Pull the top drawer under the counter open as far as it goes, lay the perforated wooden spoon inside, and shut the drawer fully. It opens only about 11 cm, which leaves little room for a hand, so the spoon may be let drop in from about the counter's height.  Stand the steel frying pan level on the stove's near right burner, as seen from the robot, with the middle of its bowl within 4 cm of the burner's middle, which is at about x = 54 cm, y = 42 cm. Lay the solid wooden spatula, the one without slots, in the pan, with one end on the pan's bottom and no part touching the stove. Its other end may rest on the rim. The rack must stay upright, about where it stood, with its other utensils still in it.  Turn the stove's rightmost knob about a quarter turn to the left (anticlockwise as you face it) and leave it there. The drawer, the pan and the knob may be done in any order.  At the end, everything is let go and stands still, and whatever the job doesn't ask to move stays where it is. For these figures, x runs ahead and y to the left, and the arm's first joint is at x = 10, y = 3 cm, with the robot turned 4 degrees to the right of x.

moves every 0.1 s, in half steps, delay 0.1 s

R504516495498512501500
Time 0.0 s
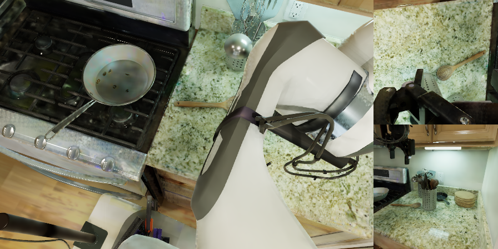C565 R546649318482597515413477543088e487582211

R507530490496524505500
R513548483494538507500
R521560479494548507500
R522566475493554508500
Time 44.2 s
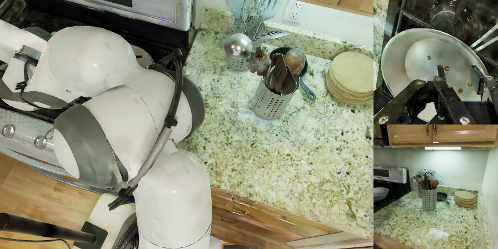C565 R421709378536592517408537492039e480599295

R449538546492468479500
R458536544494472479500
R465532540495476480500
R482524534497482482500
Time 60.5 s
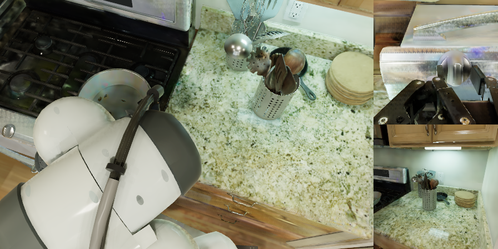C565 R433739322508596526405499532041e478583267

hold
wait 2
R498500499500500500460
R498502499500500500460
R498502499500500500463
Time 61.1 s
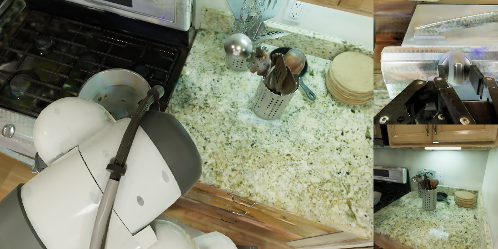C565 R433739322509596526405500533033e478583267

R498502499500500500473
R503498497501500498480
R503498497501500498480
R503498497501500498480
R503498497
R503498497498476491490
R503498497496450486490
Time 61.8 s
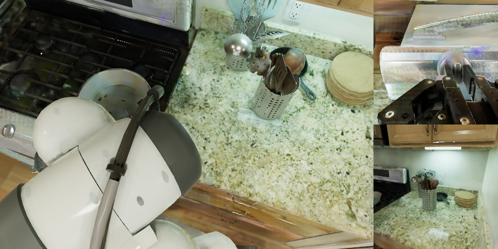C565 R433738322509596526405500532021e478583267

R503498497492416477490
R503500497490392470490
R504500495487374465490
R504500495486364463490
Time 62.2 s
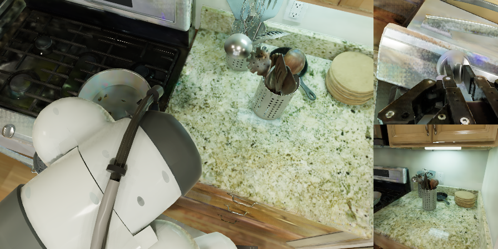C565 R433738322509596526401512492020e478583267

R504500495486362463490
R504502495486362463490
R504502493487378467490
R504502493489392472490
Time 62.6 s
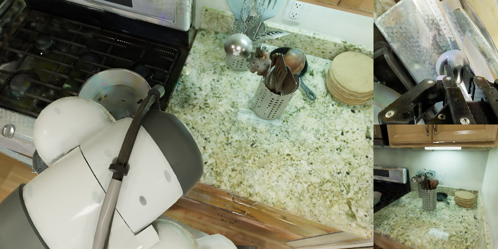C565 R432738322509596527432526431019e478583267

R506504493492422479490
R507504492494444486490
R507504492496466493490
R507504492497480495490
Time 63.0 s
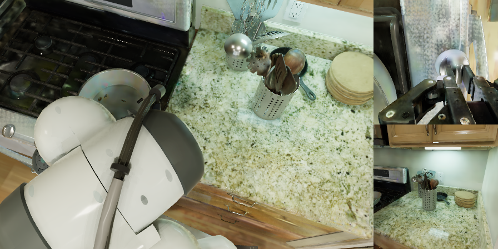C565 R432738322509596527466528410019e478583267

R507504492497490497490
R507504492496494499490
R507504492496494499490
R509504492
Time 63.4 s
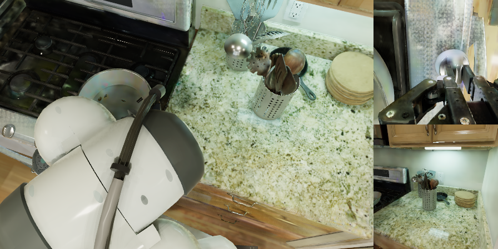C565 R432738322509596527471528409019e479583267

R509504492
R509504492
R509504492
R509504492
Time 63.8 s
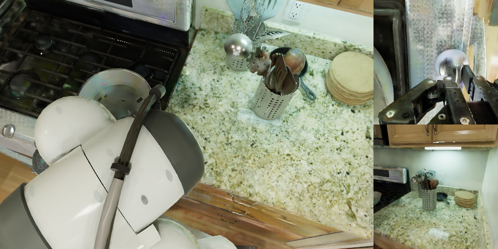C565 R432738322509596527472528408019e479583267

R509504492
R509504492
R509504492
R509502492498498499523
R509500492498498499523
R509500492498498499523
R503498497498498501515
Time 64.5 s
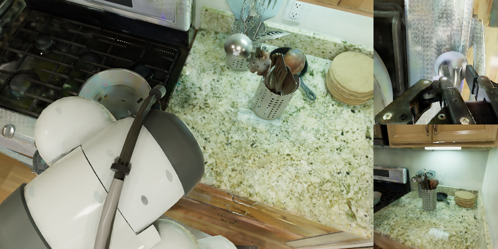C565 R433738321510596527472528408032e479582267

R503466505499498502505
R505436510
R531408522501508504500
R559388532505516506500
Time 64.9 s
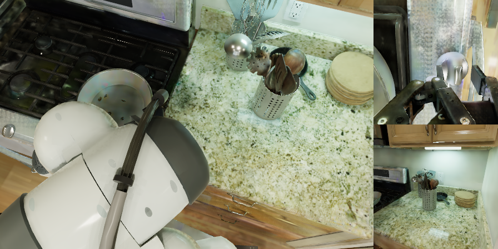C565 R434734322509596525471527408042e481581262

R595388540507526510500
R617394542509534513500
R616416538509536513500
R605432533509534513500
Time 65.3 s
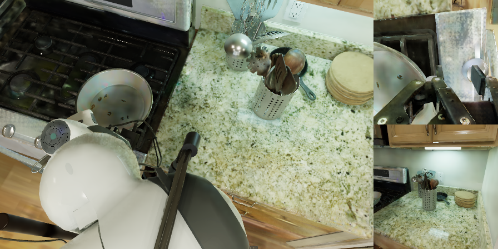C565 R446720328510596526457527414042e488577245

R590446528506530514500
R563462520505520512500
R562466522505520512500
R566464525505520512500
